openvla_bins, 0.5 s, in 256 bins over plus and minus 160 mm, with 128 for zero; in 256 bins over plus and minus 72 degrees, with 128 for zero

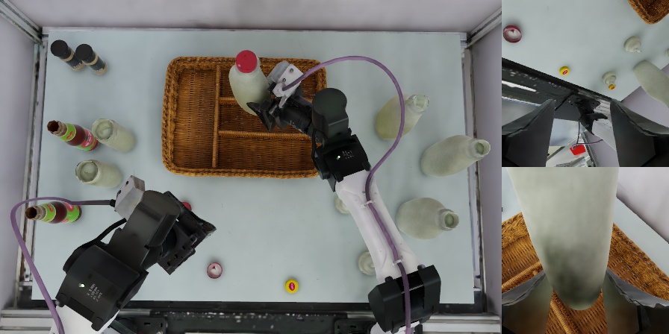R 17 -150 826, -77 -53 34, 60 -79 13, 44. L -96 127 711, 26 -13 96, 66 -70 -27, 54. Camera 1008, 0 -11 -99

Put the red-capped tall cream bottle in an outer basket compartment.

124 92 135 129 125 123 90 111 112 170 121 123 112 163
